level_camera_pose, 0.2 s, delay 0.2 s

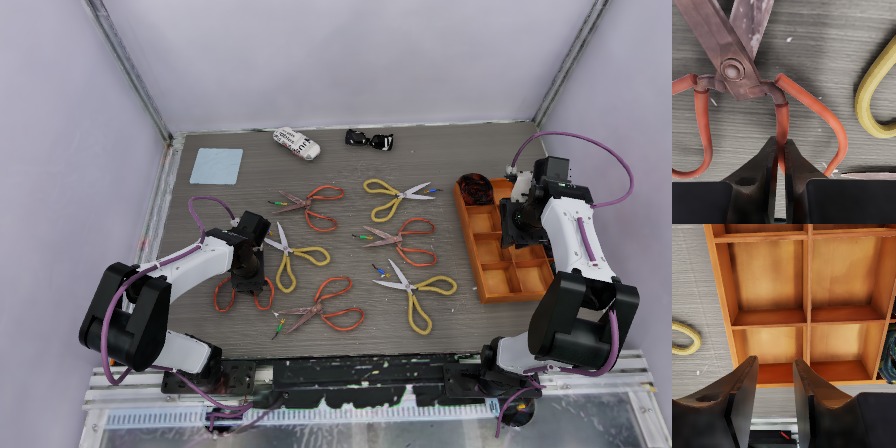R 370 826 440, 0 94 34, 100 0 0, 25. L -225 927 374, -4 98 20, 99 2 10, 7. Camera 955, -3 86 51, 100 3 0
R592706360500594534600500500025 L444732344496598520599502510007

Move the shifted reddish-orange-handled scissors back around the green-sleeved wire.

R592707360500594533600500500024 L442735341493598517599505513000
